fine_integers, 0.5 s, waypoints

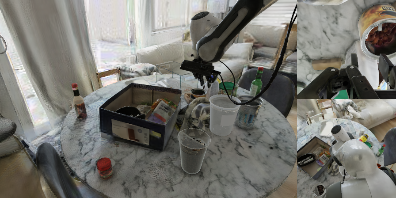R 630 -224 118, 6 -34 -94, 99 15 1, 35. Camera 120 519 491, 71 -53 -46, -62 -79 -3
62954,-22400,11808,18632,21610,-3227,3459

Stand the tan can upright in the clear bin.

63213,-23189,5784,18728,21399,-3518,3365
